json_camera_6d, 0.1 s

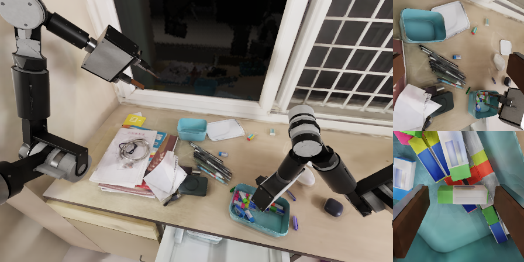R 217 231 601, -4 69 73, 80 -42 44, 47. L -152 -158 585, 66 33 67, 75 -30 -59, 74. Base. Camera 629, 0 -72 -69
{"right": {"position": [0.217, 0.231, 0.601], "rotation": [-0.602, -0.596, 0.531, 0.797, -0.415, 0.438], "gripper": 0.047}, "left": {"position": [-0.152, -0.158, 0.585], "rotation": [-0.010, -0.893, 0.449, 0.749, -0.305, -0.589], "gripper": 0.074}, "base": [0.000, 0.000, 0.000]}

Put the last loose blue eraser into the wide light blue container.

{"right": {"position": [0.219, 0.215, 0.586], "rotation": [-0.602, -0.593, 0.534, 0.798, -0.420, 0.433], "gripper": 0.046}, "left": {"position": [-0.152, -0.159, 0.584], "rotation": [-0.011, -0.893, 0.449, 0.750, -0.305, -0.588], "gripper": 0.074}, "base": [0.000, 0.000, 0.000]}
